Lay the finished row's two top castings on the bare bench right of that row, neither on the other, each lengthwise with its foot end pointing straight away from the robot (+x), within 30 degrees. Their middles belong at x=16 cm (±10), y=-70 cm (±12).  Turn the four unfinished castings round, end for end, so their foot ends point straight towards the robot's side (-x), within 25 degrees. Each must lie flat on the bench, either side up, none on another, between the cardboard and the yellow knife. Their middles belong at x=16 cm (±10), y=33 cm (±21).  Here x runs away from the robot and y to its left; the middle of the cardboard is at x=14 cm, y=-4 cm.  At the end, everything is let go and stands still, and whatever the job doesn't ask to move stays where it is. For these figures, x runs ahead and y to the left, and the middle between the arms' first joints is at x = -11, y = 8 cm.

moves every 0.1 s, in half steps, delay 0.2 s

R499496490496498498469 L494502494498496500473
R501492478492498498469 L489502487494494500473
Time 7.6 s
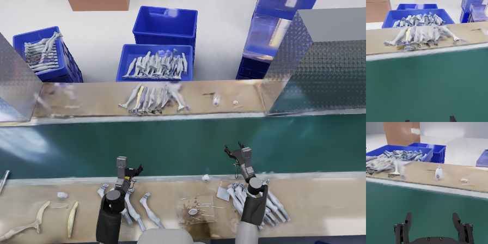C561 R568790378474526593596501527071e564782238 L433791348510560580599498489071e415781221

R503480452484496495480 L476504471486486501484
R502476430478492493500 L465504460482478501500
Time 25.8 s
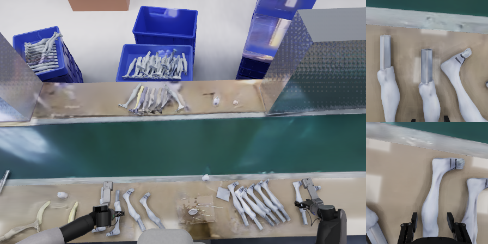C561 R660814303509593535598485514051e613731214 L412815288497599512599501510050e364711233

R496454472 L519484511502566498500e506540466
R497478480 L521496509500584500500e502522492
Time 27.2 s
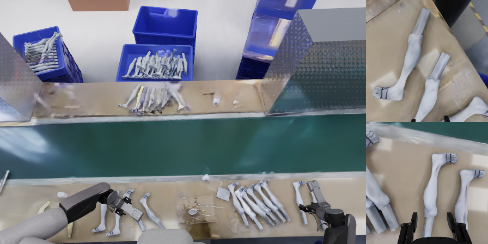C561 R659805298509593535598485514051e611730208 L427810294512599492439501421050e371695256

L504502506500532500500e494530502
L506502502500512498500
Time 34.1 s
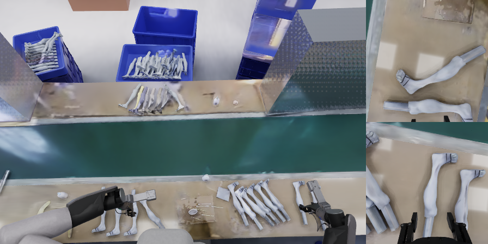C561 R659805298509593535598485514051e611730208 L436803294510599502523500403050e370697256

L498500502e498500494
L492498502e495500490
L484496503502498500500e495496482
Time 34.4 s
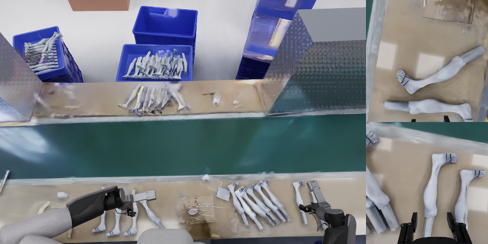C561 R659805298509593535598485514051e611730208 L436803294510600502523500403050e370697255

L478496507504496500500e493494476
L474494508504494500500e492494470
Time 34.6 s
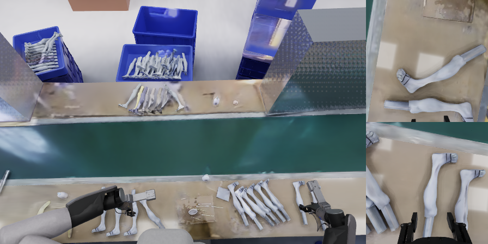C561 R659805298509593535598485514051e611730208 L434803295510600503524500403050e369697254

L472492508504494498500e490496465
L470492508504494496500e490498461
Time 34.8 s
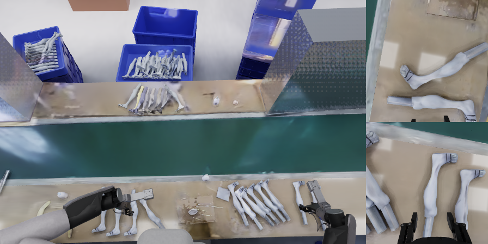C561 R659805298509593535598485514051e611730208 L432803296509599504526502403050e369696251

L470492508504494496500e489502457
L472492508504494496500e489506455
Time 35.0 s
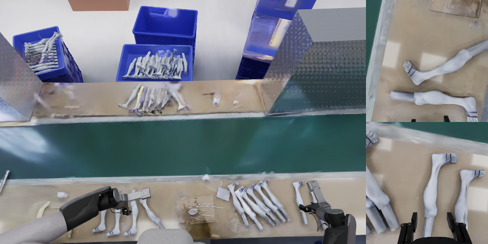C561 R659805298509593535598485514051e611730208 L429802296511599505528502404050e367696247

L478492505503494492500e489512453
L484494505505494490500e489518449
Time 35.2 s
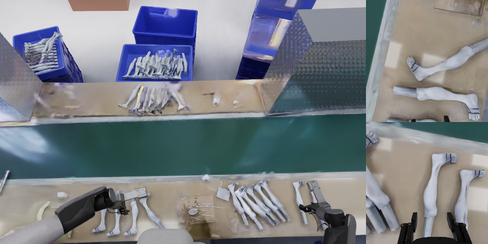C561 R659805298509593535598485514051e611730208 L427802296511599506529503404050e367696244

L492496504505496488500e489526453
L506496502503500486500e491534456
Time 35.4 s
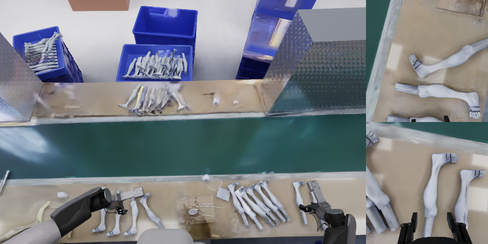C561 R659805298509593535598485514051e611730208 L424801297514599508531503405050e365698239

L516498503503502486500e492542462
L530500502505506484500e494548470
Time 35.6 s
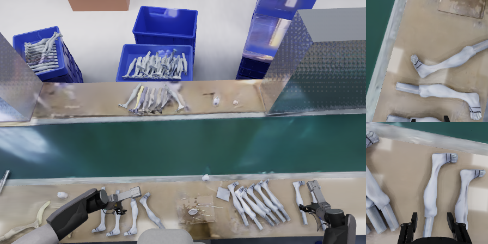C561 R659805298509593535598485514051e611730208 L424801297520598509531502405050e364702234

L542500499505512482500e497552476
L552498501505516480500e497554488
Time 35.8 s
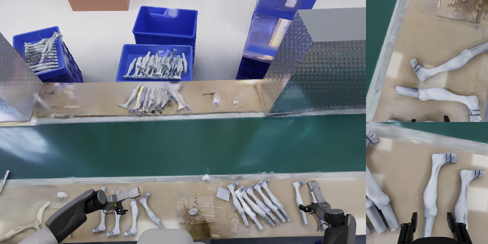C561 R659805298509593535598485514051e611730208 L426801297523597510530502405050e364705231

L562496502505520482500e500556500
L568496500505524484500e503560512
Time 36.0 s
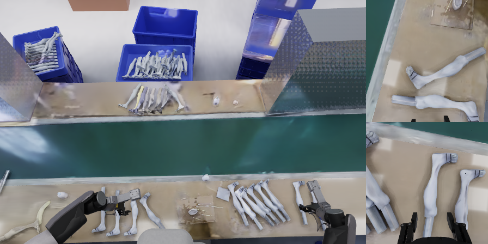C561 R659805298509593535598485514051e611730208 L432801296532594509524501403050e363711229

L576496497505528484500e505556524
L576496493503534488500e506548534
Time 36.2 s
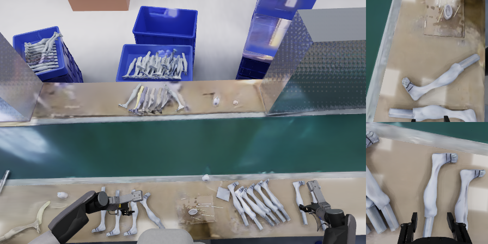C561 R659805298509593535598485514051e611730208 L438801296538592508516502401050e364717230

L574494493505538492500e509542546
L568492494508540496500e511534549
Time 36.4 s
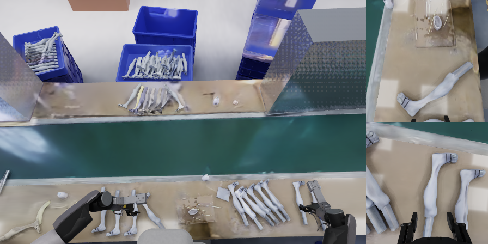C561 R659805298509593535598485514051e611730208 L446802294543590503504502400050e364722233

L559496488506540498500e511524553
L551498487506542502500e514516557
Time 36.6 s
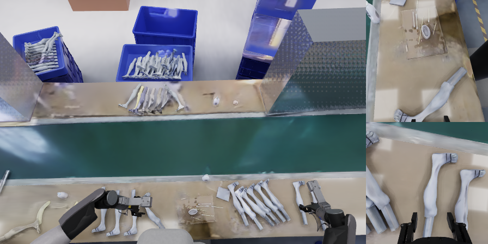C561 R659805298509593535598485514051e611730208 L453801293544590499490504401050e365726238

L537500488508542507500e516506561
L527500488509542509500e516498559
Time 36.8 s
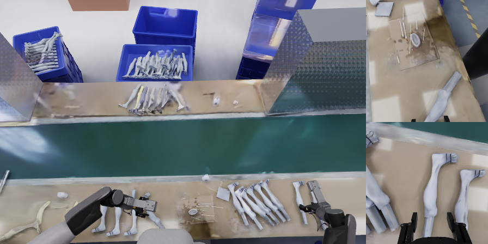C561 R659805298509593535598485514051e611730208 L458801291544590494475506403050e367728244

L515502489509540513500e516490559
L504506494509536517500e517484555
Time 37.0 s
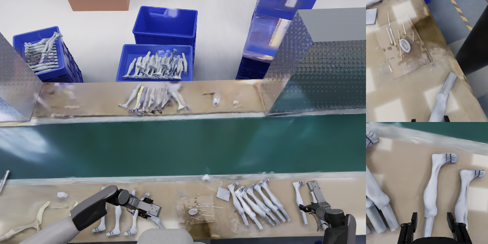C561 R659805298509593535598485514051e611730208 L460801290540591491464507407050e368728248

L494506496509534517500e517480551
L488506499507532518500e515476545
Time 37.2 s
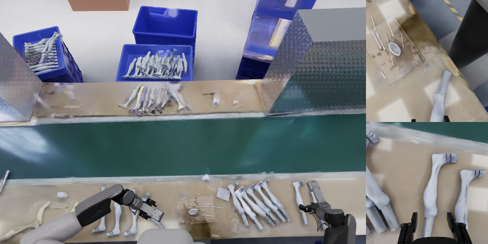C561 R659805298509593535598485514051e611730208 L461802289532594489449507414050e370726255

L480504503507528520500e515474541
L478504507507524518500e514474535
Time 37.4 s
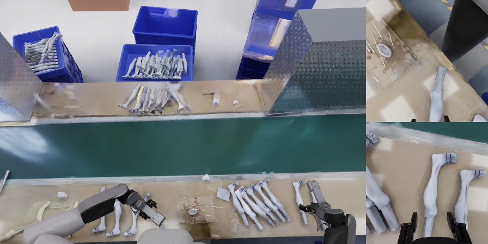C561 R659805298509593535598485514051e611730208 L460803288525596488439506421050e371724260

L478502507507520516500e512476527
L480502507505516514500e509480521
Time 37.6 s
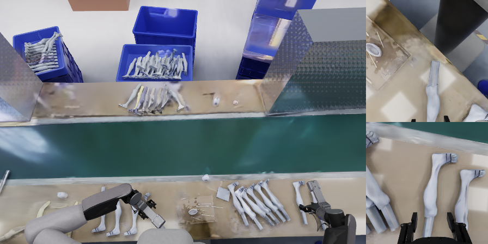C561 R659805298509593535598485514051e611730208 L457803289518598488432503427050e373722263

L486500505503512510500e507486516
L490500505502508506500e505490510
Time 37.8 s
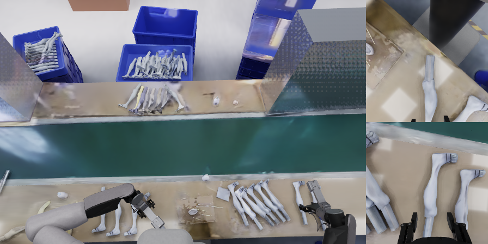C561 R659805298509593535598485514051e611730208 L455804290512599489428501431050e374720265

L496500502e502496504
hold
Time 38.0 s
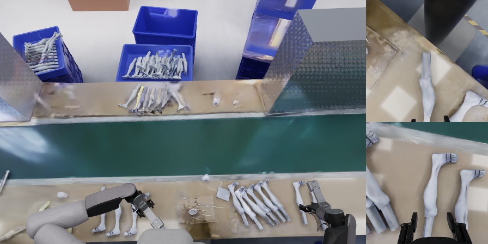C561 R659805298509593535598485514051e611730208 L454804290510599489426500433050e374719266

hold
hold
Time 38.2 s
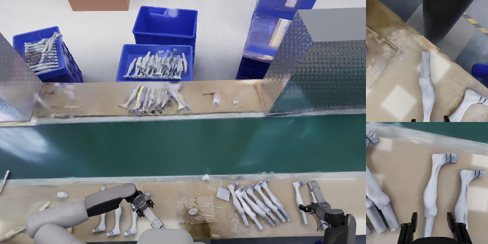C561 R659805298509593535598485514051e611730208 L454804290510599490426500433050e374719267

hold
L502526496
L505550492
L505570486
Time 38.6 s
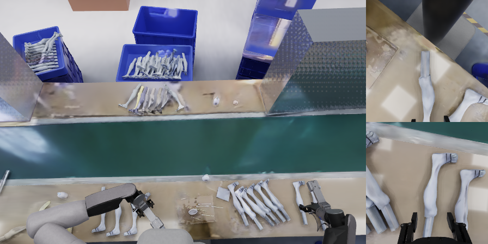C561 R659805298509593535598485514051e611730208 L454805291509599491425501434050e375719267

L505578486e518512525
L503570486e520506525
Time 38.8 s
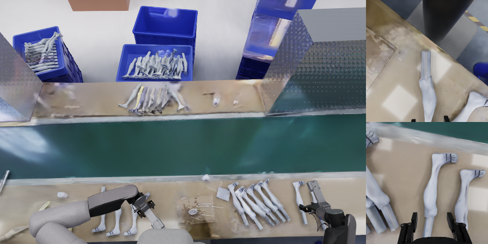C561 R659805298509593535598485514051e611730208 L455812290510599491425501434050e376721269

L499554490
L502536496
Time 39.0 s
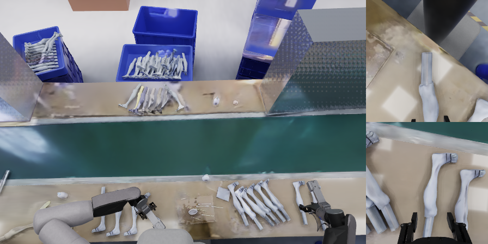C561 R659805298509593535598485514051e611730208 L456819288510599490425501434050e377723271

L502526494
L500514498
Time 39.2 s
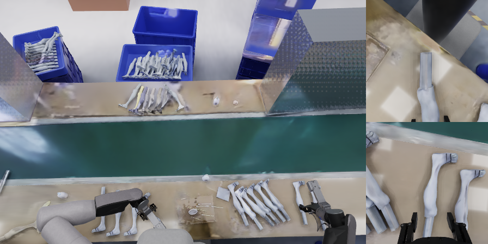C561 R659805298509593535598485514051e611730208 L456823288509599490425500434050e378723272

L498506498
hold
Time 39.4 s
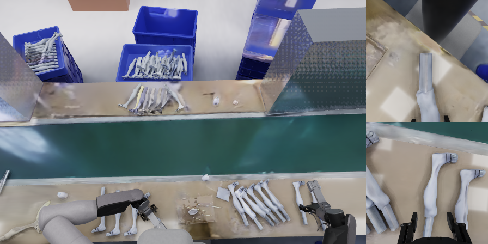C561 R659805298509593535598485514051e611730208 L456825288509599490425500434050e379724272

hold
L500500500500500500460
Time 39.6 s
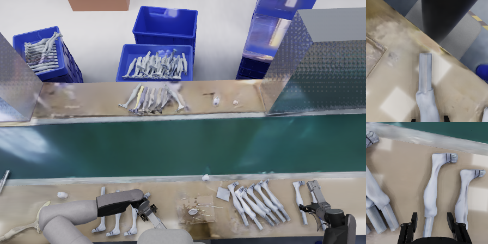C561 R659805298509593535598485514051e611730208 L456825288509599490425500434050e379724272

L500500500500500500460
L500500500500500500463
